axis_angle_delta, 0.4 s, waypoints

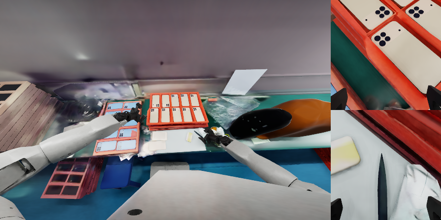R 403 -289 57, 48 50 -72, 72 -69 0, 89. L 528 255 234, 54 -43 -72, -63 -78 0, 85. Base. Head 0 60. Camera 161 58 929, 51 0 -86, 0 -100 0

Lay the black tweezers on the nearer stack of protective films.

right position: 0.3 0.4 -0.1; rotation: 0.36 -0.82 -0.44 0.4; gripper: 6.8
left position: 0.0 0.0 0.0; rotation: -0.32 -0.74 -0.60 0.2; gripper: 8.5
base: 0.0 0.0 0.0
